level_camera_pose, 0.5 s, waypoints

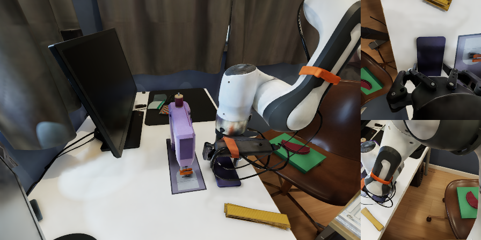R 144 453 383, 0 100 0, -100 0 -5, 86. Camera 460, -1 55 83, 100 2 0
R536613346500600500400500495086

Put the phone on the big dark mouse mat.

R536605348500600500400500494064
